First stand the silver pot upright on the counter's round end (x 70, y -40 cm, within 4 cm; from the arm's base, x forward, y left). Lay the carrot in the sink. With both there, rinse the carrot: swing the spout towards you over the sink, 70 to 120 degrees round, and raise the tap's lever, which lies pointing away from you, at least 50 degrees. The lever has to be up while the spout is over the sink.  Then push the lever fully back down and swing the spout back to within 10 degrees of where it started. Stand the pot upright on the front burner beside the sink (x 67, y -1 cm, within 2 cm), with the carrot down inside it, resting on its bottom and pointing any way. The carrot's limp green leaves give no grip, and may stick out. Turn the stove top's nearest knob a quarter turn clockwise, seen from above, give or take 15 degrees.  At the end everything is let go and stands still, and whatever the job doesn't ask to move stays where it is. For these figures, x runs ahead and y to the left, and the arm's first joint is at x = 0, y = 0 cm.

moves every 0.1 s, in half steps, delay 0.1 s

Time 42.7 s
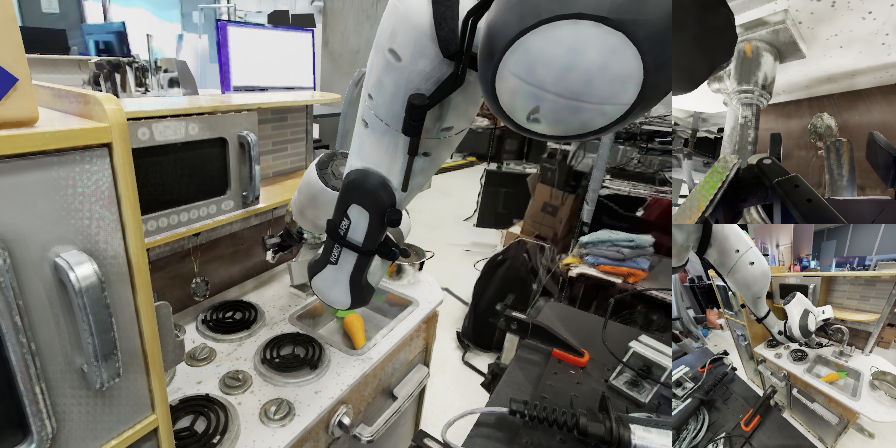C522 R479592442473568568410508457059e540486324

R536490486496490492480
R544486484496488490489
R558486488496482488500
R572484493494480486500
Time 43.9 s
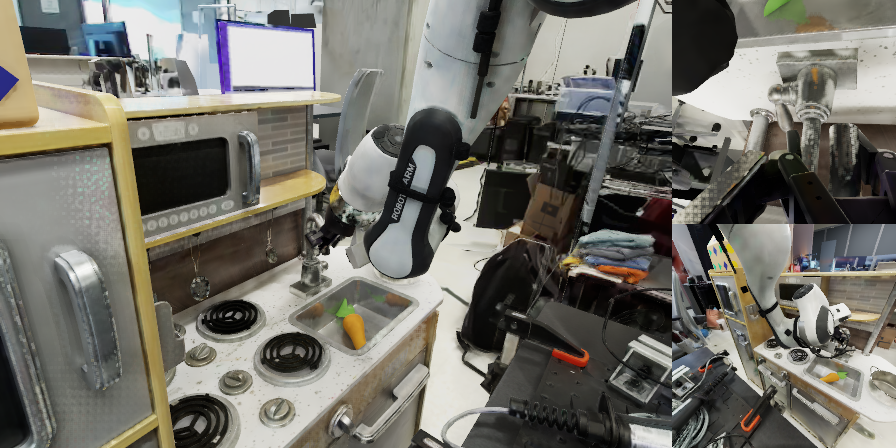C522 R497589443472576559422518440037e551471337

R530500510496490492500
R526500508496492494500
R524502508496492494500
R522502510496494492500
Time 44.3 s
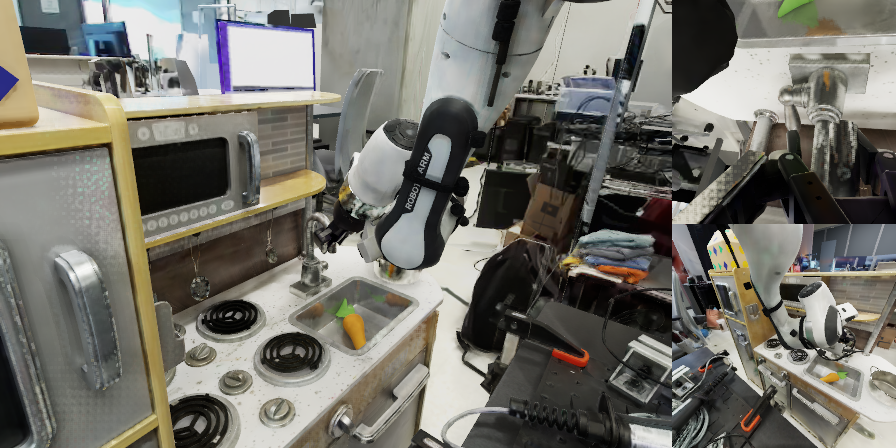C522 R500589445471577557426519436037e556469341

R524504512496494492500
R520504510498494494500
R514504508498496496500
R512506506
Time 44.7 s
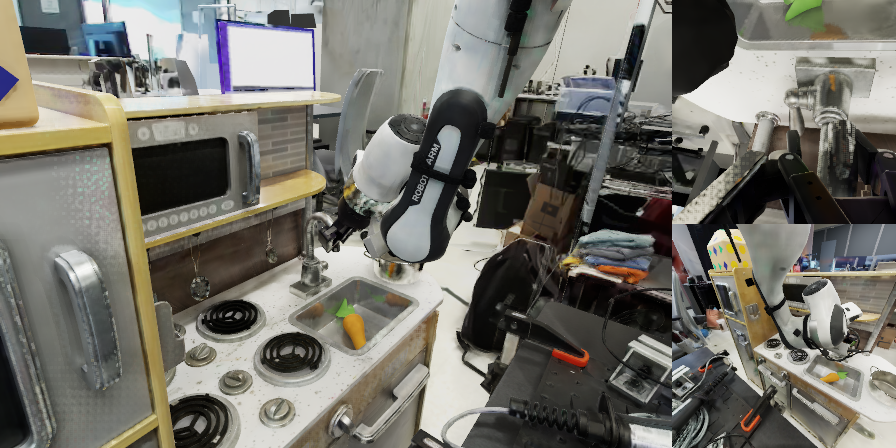C522 R502588446471578555428520434037e559467343

R508506504
R508506504
R508506504
R508506506
